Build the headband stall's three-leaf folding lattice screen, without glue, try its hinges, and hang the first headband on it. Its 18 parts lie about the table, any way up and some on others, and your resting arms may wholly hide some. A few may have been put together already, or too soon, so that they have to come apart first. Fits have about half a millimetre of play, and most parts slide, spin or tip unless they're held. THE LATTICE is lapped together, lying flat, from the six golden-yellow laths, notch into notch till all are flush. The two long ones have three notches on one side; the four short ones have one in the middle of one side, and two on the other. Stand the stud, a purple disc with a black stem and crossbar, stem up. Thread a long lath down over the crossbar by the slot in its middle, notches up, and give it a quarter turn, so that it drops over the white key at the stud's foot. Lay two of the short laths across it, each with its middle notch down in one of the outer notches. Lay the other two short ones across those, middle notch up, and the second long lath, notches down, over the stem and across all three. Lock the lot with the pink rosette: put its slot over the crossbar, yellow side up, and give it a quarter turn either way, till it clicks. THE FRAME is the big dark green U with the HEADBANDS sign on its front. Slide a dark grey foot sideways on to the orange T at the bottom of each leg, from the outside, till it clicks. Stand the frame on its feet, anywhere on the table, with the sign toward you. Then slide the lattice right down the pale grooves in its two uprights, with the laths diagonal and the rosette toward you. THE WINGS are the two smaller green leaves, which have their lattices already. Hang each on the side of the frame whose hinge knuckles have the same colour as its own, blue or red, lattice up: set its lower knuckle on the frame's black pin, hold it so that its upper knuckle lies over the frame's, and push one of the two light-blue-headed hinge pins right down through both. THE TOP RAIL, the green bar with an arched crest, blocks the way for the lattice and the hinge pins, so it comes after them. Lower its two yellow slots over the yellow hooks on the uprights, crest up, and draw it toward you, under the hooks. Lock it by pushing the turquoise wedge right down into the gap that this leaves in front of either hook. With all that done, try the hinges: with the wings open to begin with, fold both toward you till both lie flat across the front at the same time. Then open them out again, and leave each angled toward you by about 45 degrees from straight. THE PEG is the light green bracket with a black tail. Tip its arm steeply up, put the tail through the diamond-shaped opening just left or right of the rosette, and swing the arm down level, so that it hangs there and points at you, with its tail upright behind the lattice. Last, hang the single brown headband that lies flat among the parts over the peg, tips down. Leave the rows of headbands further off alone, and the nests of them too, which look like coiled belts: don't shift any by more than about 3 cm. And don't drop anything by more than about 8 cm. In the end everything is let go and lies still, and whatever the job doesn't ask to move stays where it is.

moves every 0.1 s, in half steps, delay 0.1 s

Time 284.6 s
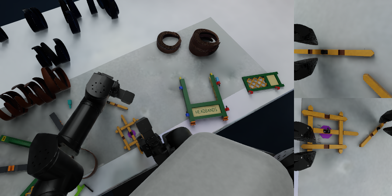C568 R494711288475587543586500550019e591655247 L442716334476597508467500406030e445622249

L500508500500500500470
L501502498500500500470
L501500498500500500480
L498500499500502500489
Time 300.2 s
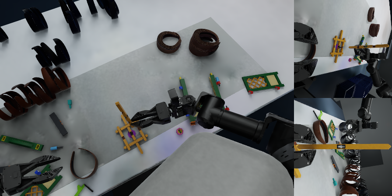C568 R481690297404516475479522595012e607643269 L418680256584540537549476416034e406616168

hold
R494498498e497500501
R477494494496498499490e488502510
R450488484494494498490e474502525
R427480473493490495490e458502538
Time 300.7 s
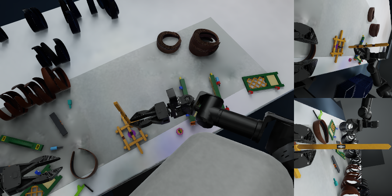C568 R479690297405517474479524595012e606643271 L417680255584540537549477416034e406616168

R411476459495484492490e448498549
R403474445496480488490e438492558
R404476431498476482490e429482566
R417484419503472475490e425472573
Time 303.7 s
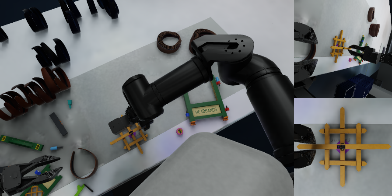C568 R495708299500600500450500587012e555597312 L417680255584541537549477416034e406616168

R500512500e496498499
R499510502
R501508503
R501510503
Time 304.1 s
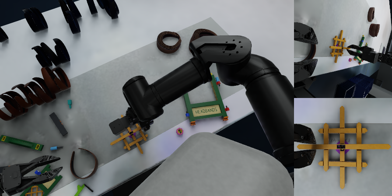C568 R495710299500600500450500587012e554598312 L417680255584541537549477416034e406616168

R500510500
R500512500
R500510500
R500510500
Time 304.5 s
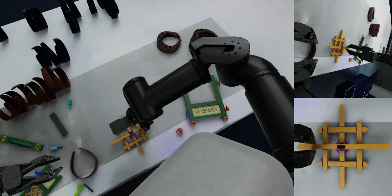C568 R495712299500600500450500587012e554599312 L417680255584541537549477416034e406616168

R499510502
R499510502
R500510500
R500510500
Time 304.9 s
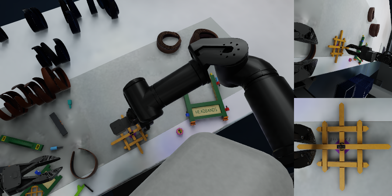C568 R495713299500600500450500587012e554599311 L417680255584541537549477416034e406616168

R500508500
hold
hold
hold
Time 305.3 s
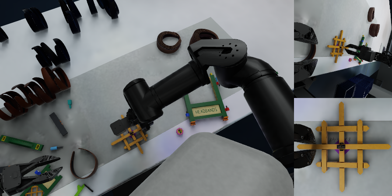C568 R495714299500600500450500587012e553600311 L417680255584541537549477416034e406616168

R500504500
R500508500
R500510500
R500508500
R500508500
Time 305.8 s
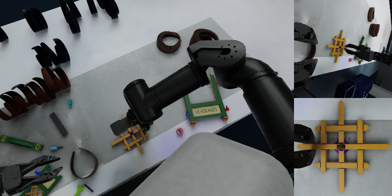C568 R495716299500600500450500587012e553601311 L417680255584541537549477416034e406616168

R501508498
R501506498
R501504498
hold
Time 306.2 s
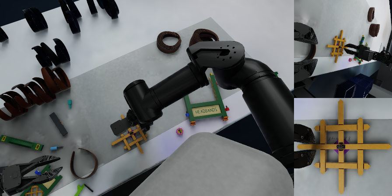C568 R495717299500600500450500587012e553601311 L417680255584541537549477416034e406616168

hold
R500502500
R500500500
R500498500500500500514
R500498500500500500514
R500500500500500500511
R500498500500500500505
hold
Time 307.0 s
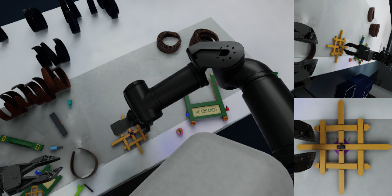C568 R495717299500600500450500587024e553601311 L417680255584541537549477416034e406616168

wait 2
R499486502
R500476500
R499468502
R499468504
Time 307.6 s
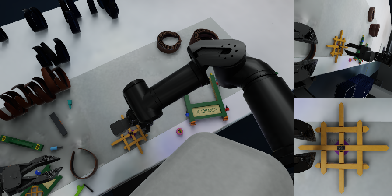C568 R495714298501600500450500586025e553600311 L417680255584541537549477416034e406616168

R498468506
R499480504
R499492502500500500525
R502500501500500500525
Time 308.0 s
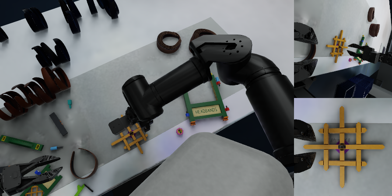C568 R495709299500600500450500586027e554597312 L417680255584541537549477416034e406616168

R502500501500500500519
R502500501500500500507
hold
hold
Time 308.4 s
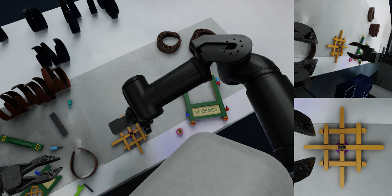C568 R495709299500600500450500586049e554597312 L417680255584541537549477416034e406616168

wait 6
R512500507e508494503
R544502518504494499500e528480510
R588504528510490497500e555464518
R627504521508488496500e576450519
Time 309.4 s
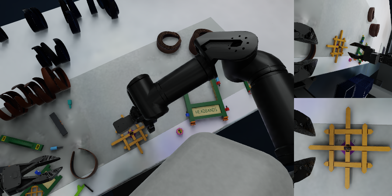C568 R501709301500600502447498585049e559594313 L417680255584541537549477416034e406616168

R647500500503490497500e593442515
R651494478499494497500e595444507
R632490452494496500500e590450499
R600488447491500501500e572462494
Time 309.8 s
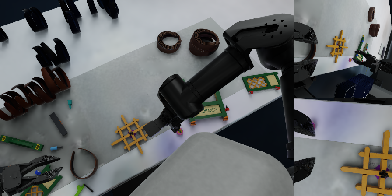C568 R528709300500600504442497582049e576584316 L417680255584541537549477416034e406616168

R561490461493502502500e547478494
R523494483e520490497
R504498495
hold
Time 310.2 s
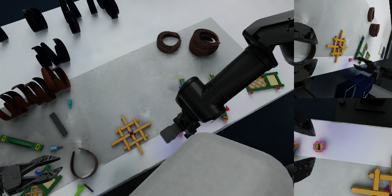C568 R539708293500600500443500582049e585580315 L417680255584541537549477416034e406616168

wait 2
R500508500500504500500
R502516501500508500500
R502518501498508499500
R500514500498506499500
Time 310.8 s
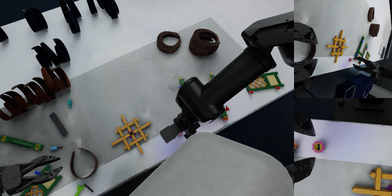C568 R539709293500600500445500584049e585581315 L417680255584541537549477416034e406616168

R499512502
R500514500
R500514500
R499512502
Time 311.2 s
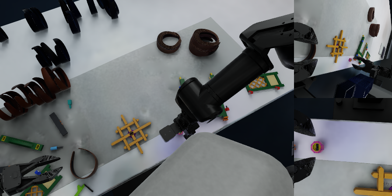C568 R539712293500600499447500585049e585583315 L417680255584541537549477416034e406616168

R499512502
R500512500
R502510501
R502508501
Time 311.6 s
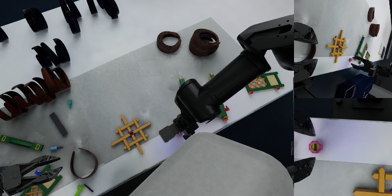C568 R539714293500600499447500585049e584584315 L417680255584541537549477416034e406616168

R502510501
R500510500
R499510502
R499510502
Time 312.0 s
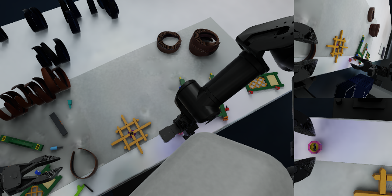C568 R539715293500600499447501585049e584585315 L417680255584541537549477416034e406616168

R501512503
R502512501
R502510501
R500508500
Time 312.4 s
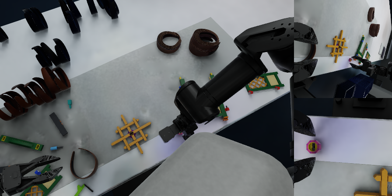C568 R539717293500600499447500585049e583586315 L417680255584541537549477416034e406616168

R499506502502500501460
R500504500502500501460
R502502501501500498460
R502502501501500498470
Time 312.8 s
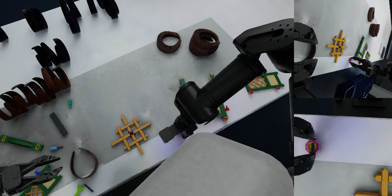C568 R539718293499600500447500585031e583587315 L417680255584541537549477416034e406616168

R500502500500500500470
R500500500500500500470
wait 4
R492494499500508500490
R484486498500514500490
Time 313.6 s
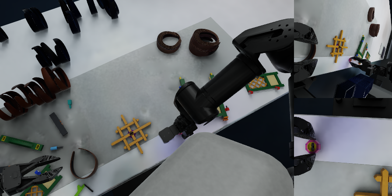C568 R539717293500600500448500585031e582587315 L417680255584541537549477416034e406616168

R474480501500516500490
R471480502500518500490
R475482504501514503490
R476484502501514503490
